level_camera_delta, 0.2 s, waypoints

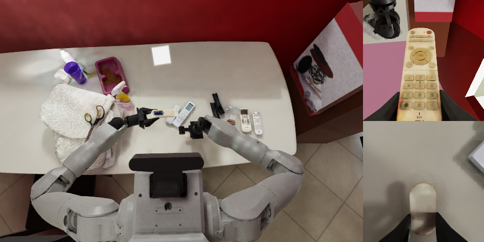R 77 1255 334, -29 96 -2, -11 -1 99, 28. L -115 1049 383, 96 -22 19, -20 -1 98, 44. Camera 1302, 1 95 31, 100 -1 0

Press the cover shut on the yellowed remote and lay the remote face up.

R501499498498501499472 L500500500500500500456
